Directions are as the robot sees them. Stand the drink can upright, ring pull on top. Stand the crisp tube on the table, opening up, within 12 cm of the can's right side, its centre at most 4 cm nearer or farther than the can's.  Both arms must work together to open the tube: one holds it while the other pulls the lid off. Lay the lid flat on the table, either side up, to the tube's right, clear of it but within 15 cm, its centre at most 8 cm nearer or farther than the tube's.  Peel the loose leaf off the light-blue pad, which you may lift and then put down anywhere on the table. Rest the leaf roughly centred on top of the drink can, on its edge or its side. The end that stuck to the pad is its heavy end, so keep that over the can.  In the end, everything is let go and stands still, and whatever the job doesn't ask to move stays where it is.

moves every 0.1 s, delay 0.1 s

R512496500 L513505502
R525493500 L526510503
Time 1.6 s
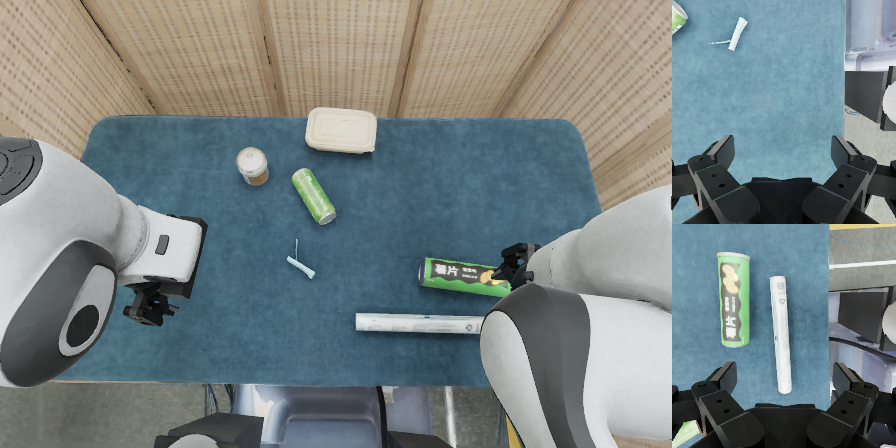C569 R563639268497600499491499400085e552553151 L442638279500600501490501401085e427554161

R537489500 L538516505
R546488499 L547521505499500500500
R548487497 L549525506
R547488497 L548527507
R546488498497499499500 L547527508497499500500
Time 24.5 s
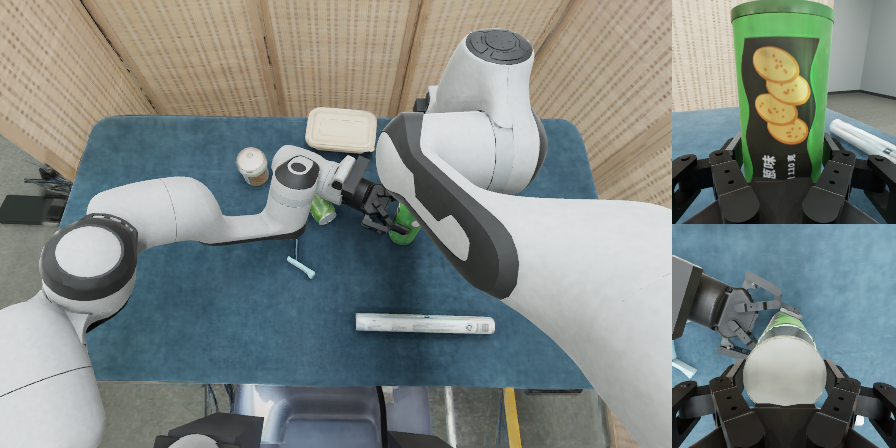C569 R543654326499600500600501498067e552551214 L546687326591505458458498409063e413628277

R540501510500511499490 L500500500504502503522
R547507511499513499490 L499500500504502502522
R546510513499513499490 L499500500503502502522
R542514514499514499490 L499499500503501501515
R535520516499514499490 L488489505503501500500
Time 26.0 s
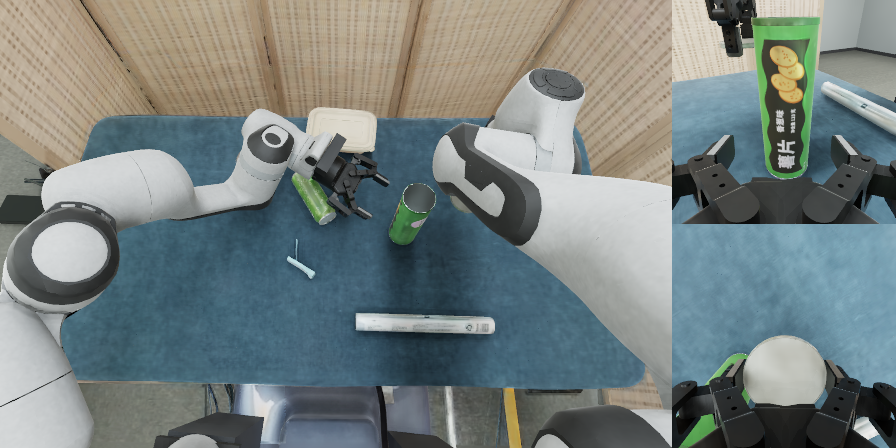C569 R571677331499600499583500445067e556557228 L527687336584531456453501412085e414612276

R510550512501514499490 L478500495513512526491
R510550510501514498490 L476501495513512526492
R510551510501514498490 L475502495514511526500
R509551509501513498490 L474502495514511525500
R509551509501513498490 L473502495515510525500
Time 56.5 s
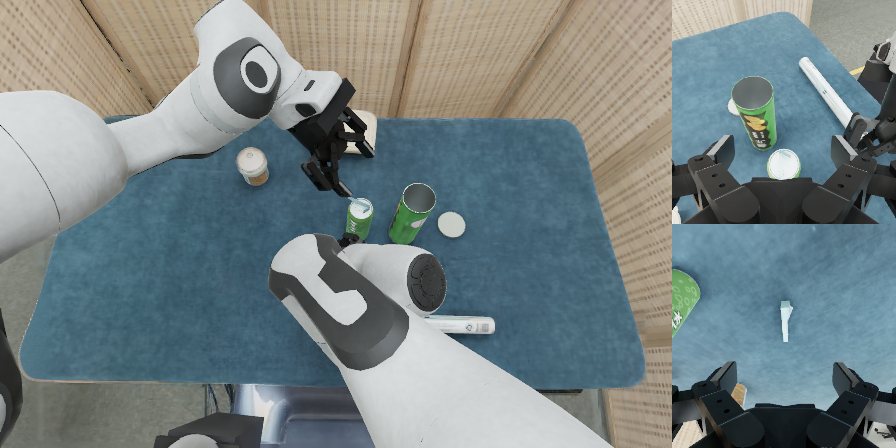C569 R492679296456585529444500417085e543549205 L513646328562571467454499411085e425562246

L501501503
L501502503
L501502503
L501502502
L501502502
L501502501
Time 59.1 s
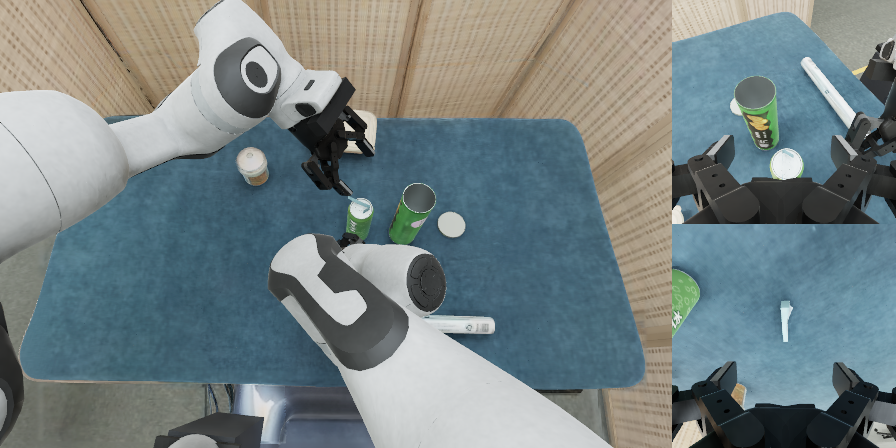C569 R491679296456585529444500417085e543549205 L513646329563571468454500411085e425562247

done
